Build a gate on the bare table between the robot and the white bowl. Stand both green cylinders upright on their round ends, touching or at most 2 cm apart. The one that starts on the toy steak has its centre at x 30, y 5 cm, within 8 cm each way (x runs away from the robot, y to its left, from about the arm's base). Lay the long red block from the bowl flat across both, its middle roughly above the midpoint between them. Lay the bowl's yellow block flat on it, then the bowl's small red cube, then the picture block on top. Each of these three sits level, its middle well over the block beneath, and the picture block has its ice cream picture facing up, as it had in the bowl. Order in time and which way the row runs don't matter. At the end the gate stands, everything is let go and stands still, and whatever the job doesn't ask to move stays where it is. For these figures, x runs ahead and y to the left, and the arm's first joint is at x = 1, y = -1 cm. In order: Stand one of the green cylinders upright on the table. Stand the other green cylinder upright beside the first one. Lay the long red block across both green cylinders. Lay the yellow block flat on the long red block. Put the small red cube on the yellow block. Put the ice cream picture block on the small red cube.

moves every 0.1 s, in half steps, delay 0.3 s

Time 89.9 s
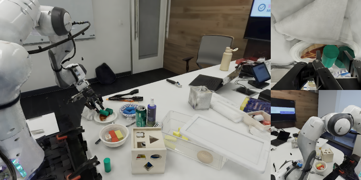C526 R443651478556576468549501587043e411510422

R498502498
hold
hold
hold
hold
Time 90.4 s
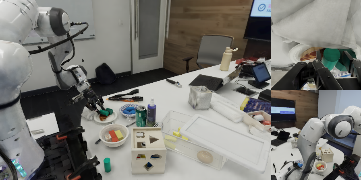C526 R444653478556576468549501587043e409511422

R499502496
R499502496
R499502496
R499500496
R499500496
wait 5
R500496500502500500460
R500496500502500500460
R500496500500500500460
R500494498500500500469
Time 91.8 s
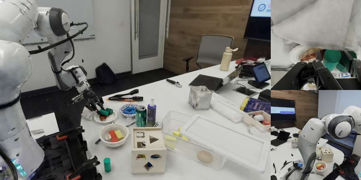C526 R444653478556576468548501588042e409511422

R500494498500500500472
R500494498500500500472e484494499
R500468500500500500472e481472493
R500442500
R500408488497496509490
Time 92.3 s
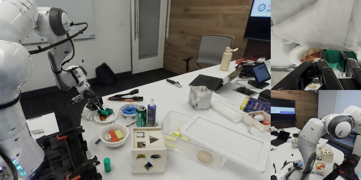C526 R444653477556577468548501588028e408510422

R503382471495492517490
R513392445489486530490
R518412424485480541490
R519440408482476548490
R516460404478474550490
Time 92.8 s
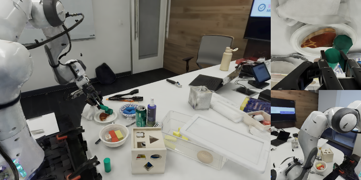C526 R445639477554578469545504589028e409499418

R511470407476472549490
R506474414475470547490
R505476422475466543490
R506476426476464540490
R507478430476462540490
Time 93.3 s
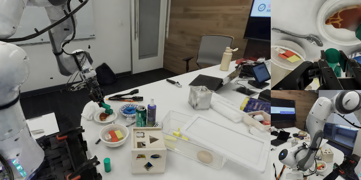C526 R450631462538585465529525592028e418483410

R509480432476462538490
R513480431476460536490
R515480431475458535490
R515480431477456534490
R515478431477456532490
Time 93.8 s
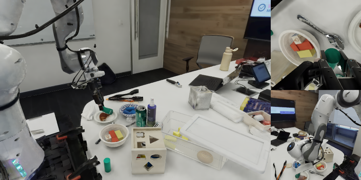C526 R453628447527587458500544590028e427476403

R517476430479454532490
R521476432481454530490
R525476431483452529490
R527478433485452531490
R527480433485452533490
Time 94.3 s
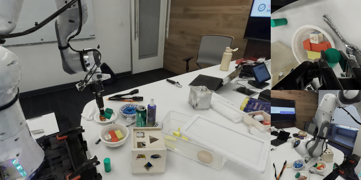C526 R456627433520585452467552579028e432472397

R528482435487452533490
R528484439489452534490
R528486439492454536490
R528486439492456538490
R530488438490458540490
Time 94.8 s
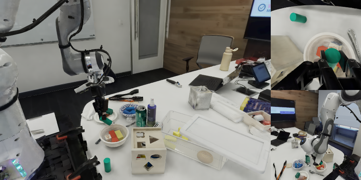C526 R459624418517583447437550559028e435468390

R530490438490458540490
R530492438488460540490
R530494438487464543490
R530496436483466543490
R531500432477470542490
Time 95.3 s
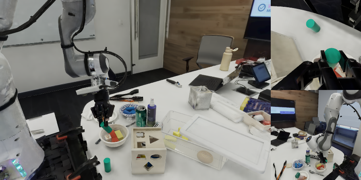C526 R463623401508582443412533534028e440465383

R529506432473472543490
R527532441472476539490
R528554451473482535490
R529562467476486528490
R530570487483490517490
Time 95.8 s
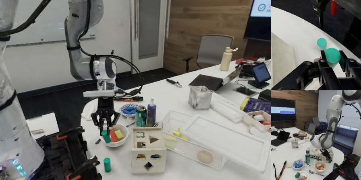C526 R467623387500576435402513515028e446467380

R531570501489492510490
R530566511494494503490
R529556513496496501490
R529550515
R527544518
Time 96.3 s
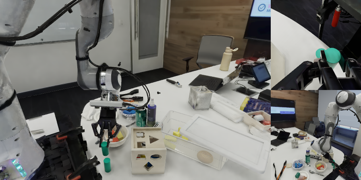C526 R467632379494568427400500508028e454475384

R527542518
R528540520
R525540518
R525540518
R523536518
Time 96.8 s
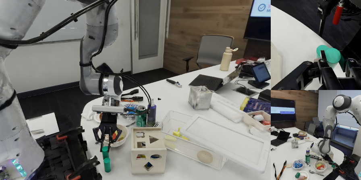C526 R467638379493567426400498508028e457481387

R523530518
R523524518501498494490
R525520518501496494490
R525518518501496494490
R519516515
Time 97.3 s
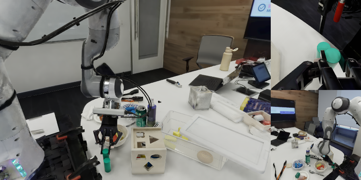C526 R468641379493567426400497508028e459484388

R510512511
R505508505
hold
hold
R500494498
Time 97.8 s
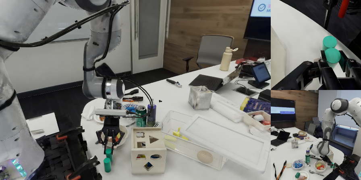C526 R471643381496568427400500506028e460486389

R498494498
R498494498
R498494498
R498494498
R500494498
R500494498
R500494498
R500494498
R500494498
R498494498
R498494498
R498496498
R498498498
R496498499
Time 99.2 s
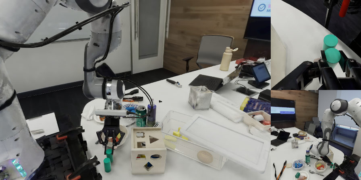C526 R471643381496567426400500506028e460487389

hold
hold
hold
hold
hold
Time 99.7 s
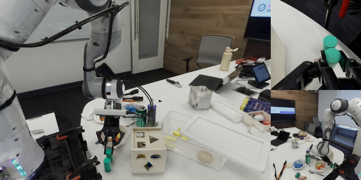C526 R471643381496567426400500506028e460487389

R500508502
R498514502
R498518502
R498522502
R498528502
R499530504
R499532504
R501532506
R503532508
R506532509
R508530511
R508528511
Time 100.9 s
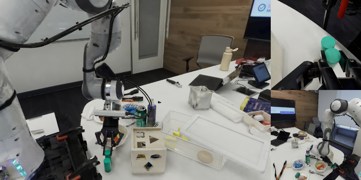C526 R469644380495567426400500506028e460487389

R508528511
R508526509
R506526509
R505524507
R505518505
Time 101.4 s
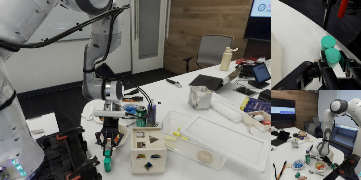C526 R469644380495567426400500506028e460488390

R504510501
R500500500
hold
hold
hold
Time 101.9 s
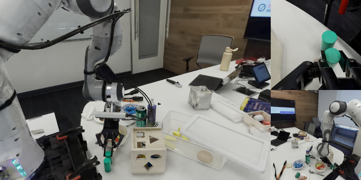C526 R470647381496567426400500506028e461490390

R500500500500500500515
R500500500500500500515
R500500500500500500515
R500498498500500500510
R501472506
R500446514
R500412538508494501500
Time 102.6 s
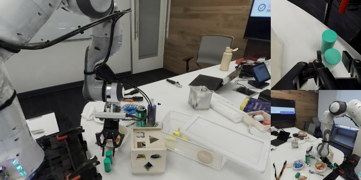C526 R470647382496567426400500506042e461490391

R496380560516490501500
R487376569527482504500
R481384568535478504500
R476406561541474505500
R477426555544472509500
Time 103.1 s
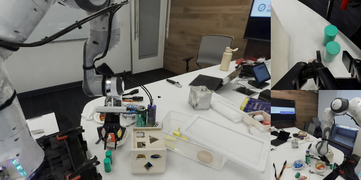C526 R472641389500572430400502503043e458484389

R480440548544470511500
R484448547544470511500
R486454549544470511500
R486458551542468511500
R486462553543468513500
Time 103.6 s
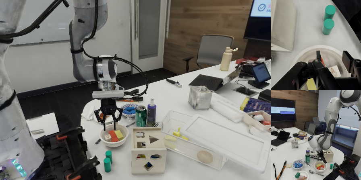C526 R469628408507589456401501486043e448468380

R486468553543468513500
R489482555543468515500
R488496553541468515500
R491500532528476512500
R492522515515484508500
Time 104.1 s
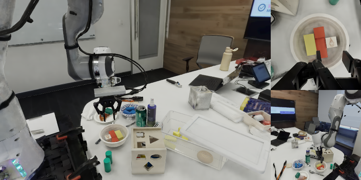C526 R467625422505599485405500468043e447464373

R490534504509488505500
R494542501505492503500
R498542502503496504500
R503536506
R506530509
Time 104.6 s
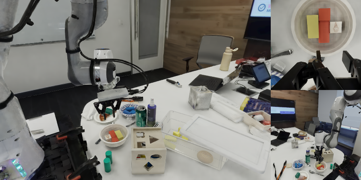C526 R466628425501600498409500459043e452466372

R506524509
R505522507
R505520505502498500500
R505520505
R505514505
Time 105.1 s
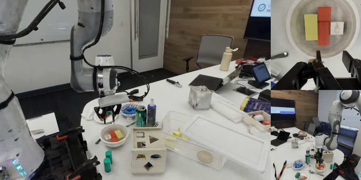C526 R465634426500600498409499458043e455471375

R505508503
R505502503
R505500503
R507498503
R505498503
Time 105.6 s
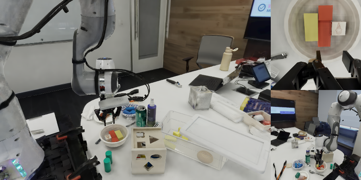C526 R465637426499600499409499458043e456473378

R505498503
hold
hold
hold
hold
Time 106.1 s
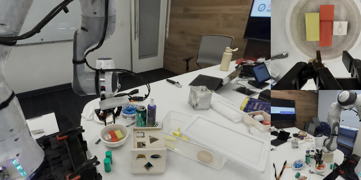C526 R466637426500600499409499458043e456473378

hold
R502522502491500493495
R503540504484500490495
R503548506480500489500
R503550506483500493500
R507546503489500496500
R512540498491500497500
